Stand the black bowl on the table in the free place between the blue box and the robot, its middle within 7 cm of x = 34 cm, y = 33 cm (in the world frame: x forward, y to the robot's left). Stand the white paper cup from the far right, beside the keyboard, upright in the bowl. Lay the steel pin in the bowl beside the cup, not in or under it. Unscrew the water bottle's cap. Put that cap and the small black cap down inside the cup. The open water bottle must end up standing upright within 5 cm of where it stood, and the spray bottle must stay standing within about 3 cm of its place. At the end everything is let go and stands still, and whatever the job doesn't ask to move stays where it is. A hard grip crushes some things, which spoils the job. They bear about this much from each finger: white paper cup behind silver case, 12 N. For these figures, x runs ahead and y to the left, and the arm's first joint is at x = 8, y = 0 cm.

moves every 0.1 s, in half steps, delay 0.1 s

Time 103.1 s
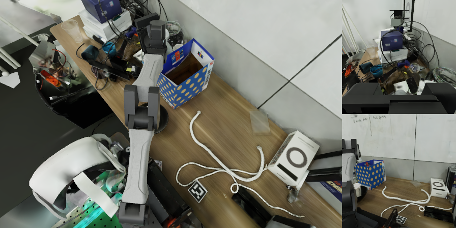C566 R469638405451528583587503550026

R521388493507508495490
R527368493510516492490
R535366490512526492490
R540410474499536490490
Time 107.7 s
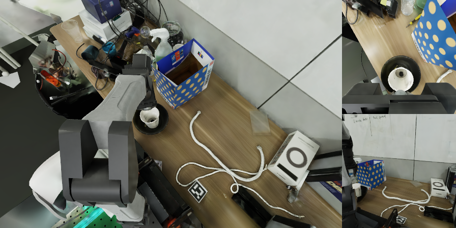C566 R477646319492594533598501519026

R500502506
R500502506
R500502506
R500502506
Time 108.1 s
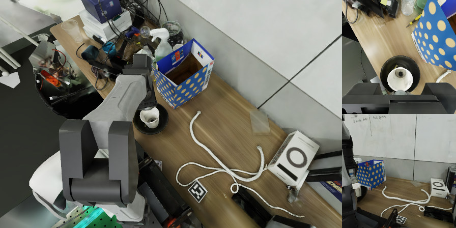C566 R477646320492594534598501520026

R498502507
R498502505
R499502504
R499504504
R499504503
R499504503
R500506500
R500506500
hold
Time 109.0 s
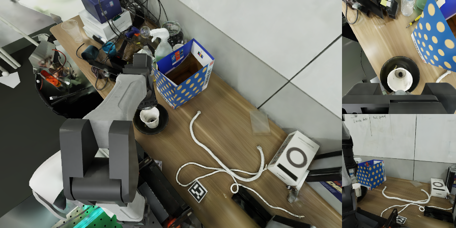C566 R477646320492594534598501520026

hold
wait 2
R499514515506500498490
R500528530510500499490
R498554532510500499490
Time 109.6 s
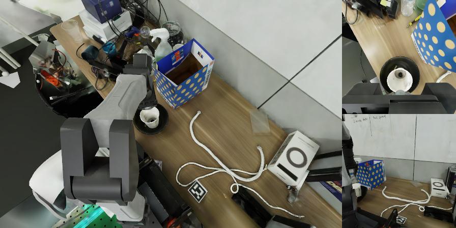C566 R477647321492594535598501520026

R496574525506500500490
R496586512
R495590504
R496582501
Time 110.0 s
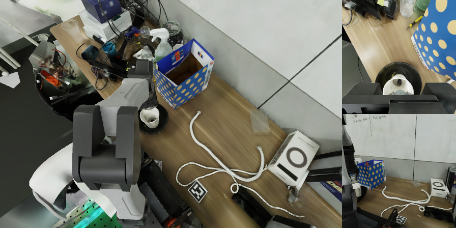C566 R478658325492593537598500520026

R496576499502500499490
R497566497500500500490
R495560493
R495548487497500499490
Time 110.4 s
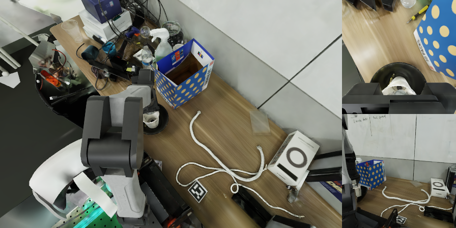C566 R478669325492593536598500520026

R496540482496500499490
R497526486
R498518488
R497514486498500501514
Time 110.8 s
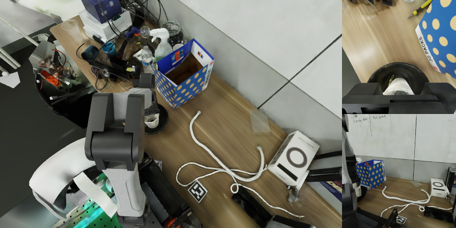C566 R478673325492593535598500520026

R497512486498500501509
R497512484497500499508
R494512483496500499495
R497510484
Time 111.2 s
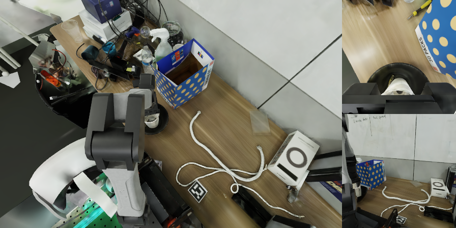C566 R478674324492593535598500520032

R499506492
R498504494
R499502496
hold
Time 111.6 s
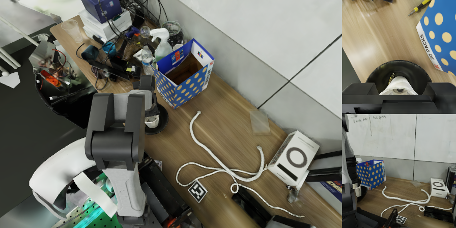C566 R478675323492594534598501520034

hold
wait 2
R499474490497500499500
R500446481494500500500
R500414483
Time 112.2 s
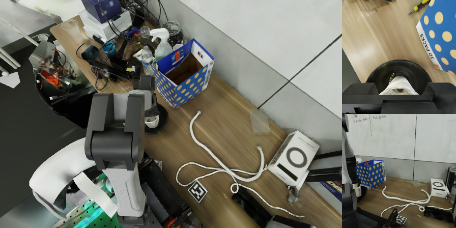C566 R477675322493594533598501520034

R501382491498502501500
R501360534516514499500
R503354569532526495500
R497364601548542492495
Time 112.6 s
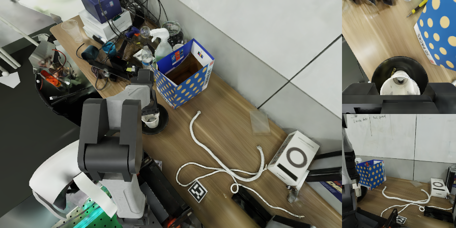C566 R477664322494594534599500516034

R491376620560554490495
R485398632568558487490
R483410646575558485490
R493440644570554482490
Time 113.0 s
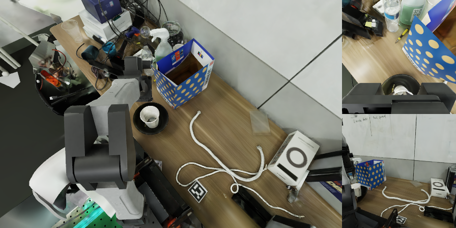C566 R474653336510584553600492494018

R503476637563548480500
R517520615548544479494
R523544596537542479500
R523540590535538479500
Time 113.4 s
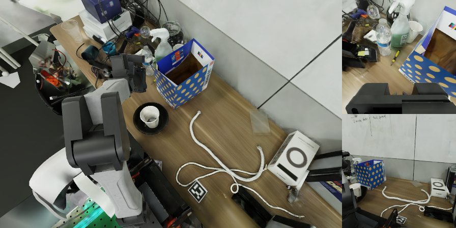C566 R472656353531567567595485472010

R519526593538534481500
R516516590538532482500
R516514588538530482500
R516516581534528482500
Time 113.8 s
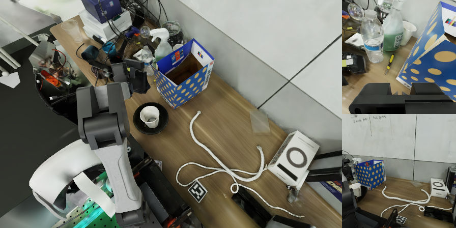C566 R474669363549556567587478456009

R514520576530528483500
R512522570526524485500
R510520564525522487500
R504516556522518490500
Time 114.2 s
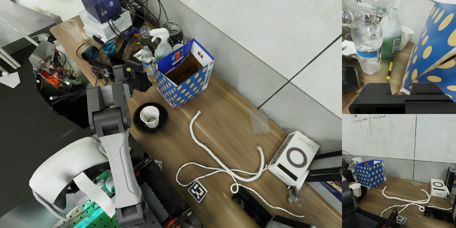C566 R476678373561544566579476443009

R501510551519512493500
R500496536515508495500
R500484525512504498500
R500478519510502499500
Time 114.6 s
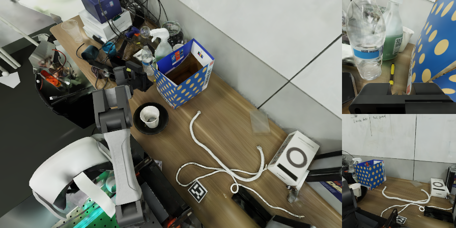C566 R476683377567537565574476438009

R498476520508502499500
R498478520506502500500
R498480518
R498486511
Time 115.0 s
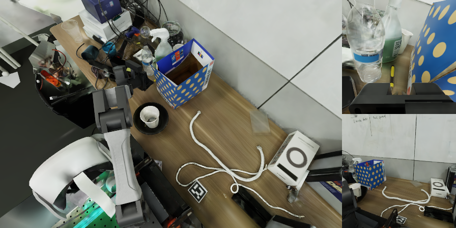C566 R476681379567535565573478436009

hold
R501504497
R501504497
R501504497
R499504498
R499504498
R501504497
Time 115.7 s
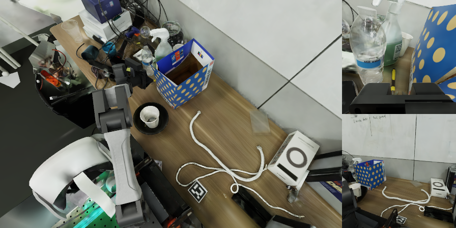C566 R476680380568534566573479435009

R501506496
R501504496
R501504497
hold
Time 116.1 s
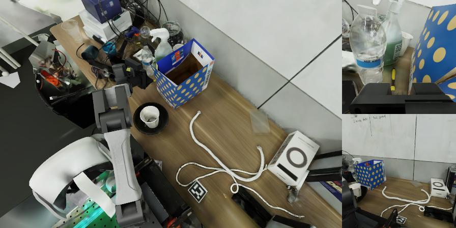C566 R476680380568534565573478435009

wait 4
R506510506500498500500
R513520514
R522532522500498500495
R529536528500498500495
R531532527
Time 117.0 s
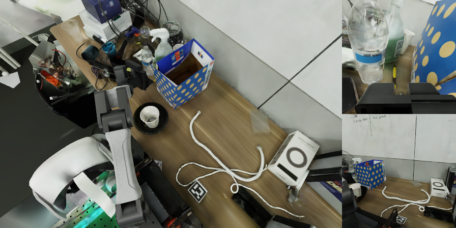C566 R476685381568535565573477436001

R532524525
R523518524
R514514523503496503500
R505510521504494505500
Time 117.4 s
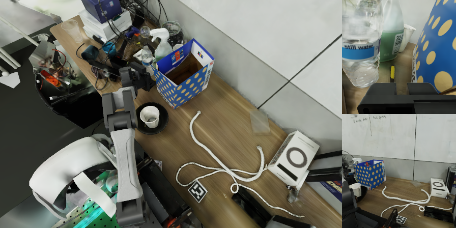C566 R481690383569535564572476435000

R502508518504494505500
R501502521504496505500
R499500522506496506500
R498500520505496507500
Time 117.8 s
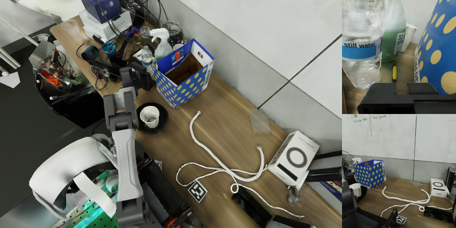C566 R480692385568534564573477435000

R498502518503496508500
R494502519505496507500
R494502519505496509500
R493502517503496509500
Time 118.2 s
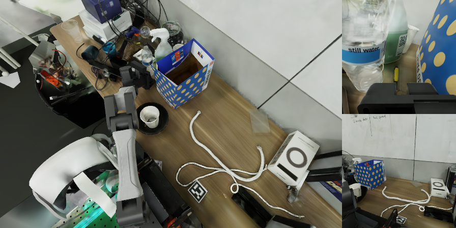C566 R480691387568534565573479435000

R491504516503496509500
R489502517505496509500
R489502517505496509500
R491504516505496509500
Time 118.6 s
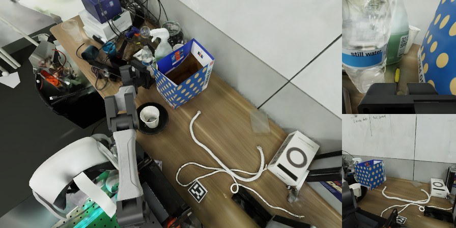C566 R479691388568534565573481434000

R491504518503496509500
R491502518503496509500
R493500515505496509500
R494500513503496508500
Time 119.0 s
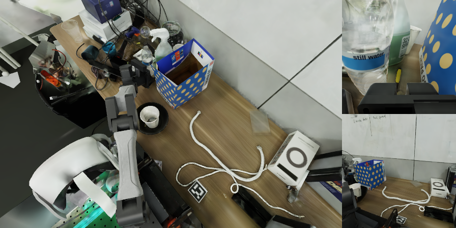C566 R479691390567534566573483434000

R495502510502496506500
R495502510502496506500
R496502508502496506500
R496502508502496506500
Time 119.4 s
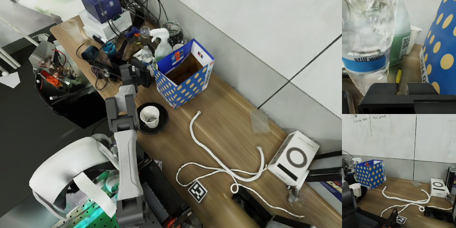C566 R479691390567534566573484434000

R498502505502498506500
R498500505
hold
hold
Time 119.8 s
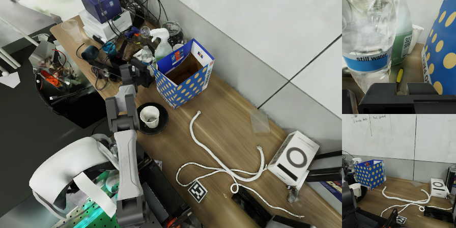C566 R478692391565535567575486435000

hold
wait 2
R498482501504500499500
R497464503506500500500
R493452498506500500500
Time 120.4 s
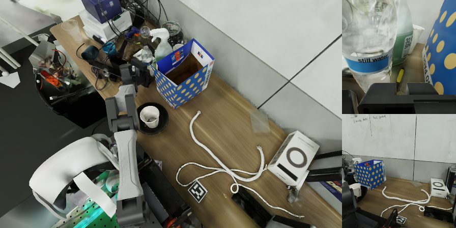C566 R477692391565535567575487435000

R492438494509500501500
R488422489507498502500
R478406493510494505500
R471388495511490507500
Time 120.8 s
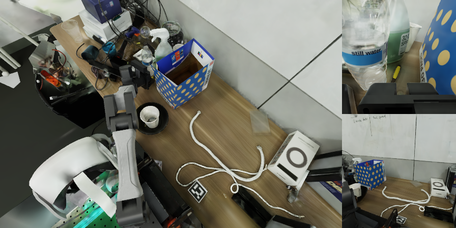C566 R478692386565538566575484436000

R464370500514484510500
R460358499515480514500
R458354495514478516500
R459360487508474518507
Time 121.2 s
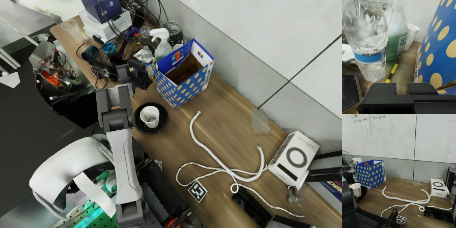C566 R475683380559543568579483441000

R460370476502470518507
R463380456492464520509
R472390438482460521506
R477396417472456522512
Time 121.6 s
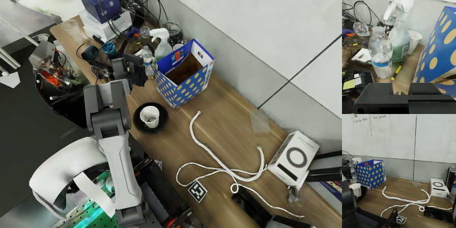C566 R470668375545550574588490453007

R484400404465452523508
R497400389462450519514
R502402379460448518509
R508412364460450514515
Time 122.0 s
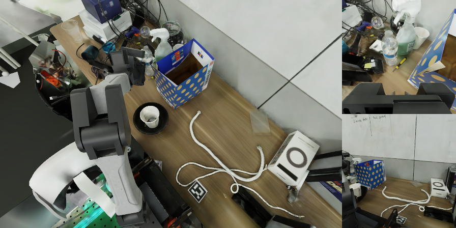C566 R468654362522566572596496473026

R513424356461450509508
R518446337457452504514
R523462327456454501508
R525472328457456498514
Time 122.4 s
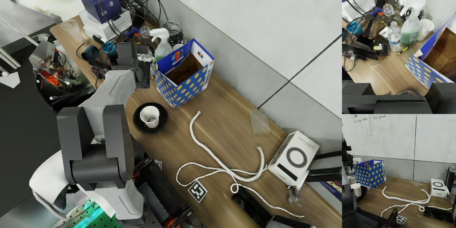C566 R471642344505579562600500493044

R525474335461460497507
R524476367470468498510
R523480395478476499500
R514486432487484498500
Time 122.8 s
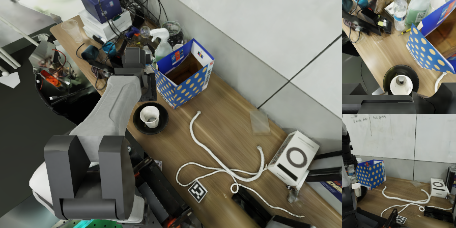C566 R476638324496589546600500508058

R508490455493488498500
R503490472499490498500
R504488480504492499500
R504486482504494499500
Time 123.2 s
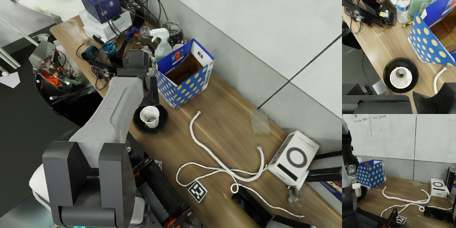C566 R477638319494591541599501512060

R505484483506496498500
R506482492506498498500
R503488497
hold
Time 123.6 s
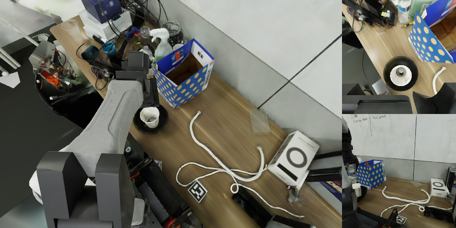C566 R477636317493590542599501514060

R502504499
R502504499
hold
hold
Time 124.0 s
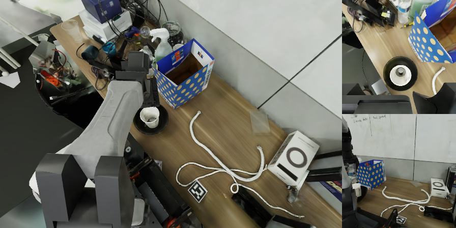C566 R477636316493590542599501515060

hold
hold
hold
hold
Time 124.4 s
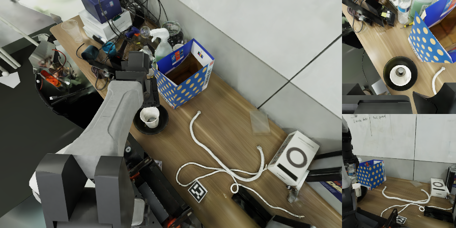C566 R477636316493590542599501515060

hold
hold
hold
hold
